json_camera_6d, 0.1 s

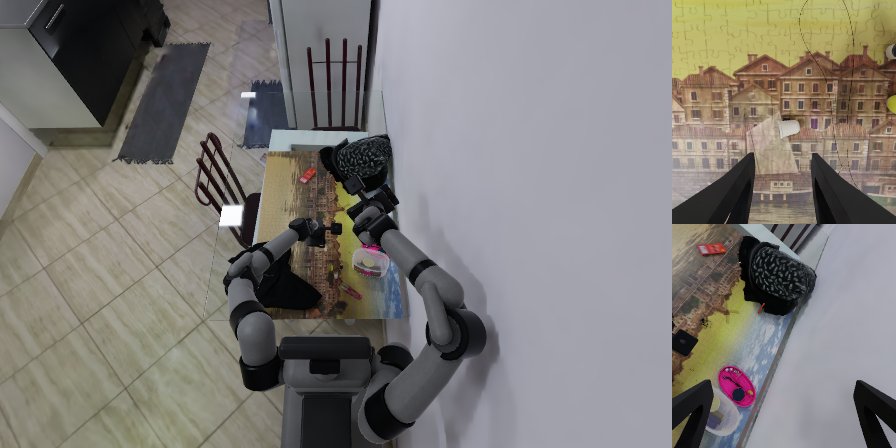R 102 -72 1049, 1 -39 92, 80 -55 -24, 89. L -56 75 1449, 29 48 83, 1 86 -50, 35. Camera 1352, 0 -51 -86
{"right": {"position": [0.102, -0.072, 1.049], "rotation": [-0.599, -0.741, -0.305, 0.801, -0.548, -0.242], "gripper": 0.089}, "left": {"position": [-0.056, 0.075, 1.449], "rotation": [0.956, -0.152, -0.250, 0.005, 0.864, -0.503], "gripper": 0.035}}

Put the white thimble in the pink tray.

{"right": {"position": [0.102, -0.072, 1.049], "rotation": [-0.597, -0.743, -0.304, 0.802, -0.546, -0.240], "gripper": 0.089}, "left": {"position": [-0.048, 0.084, 1.462], "rotation": [0.955, -0.149, -0.258, -0.002, 0.863, -0.505], "gripper": 0.036}}
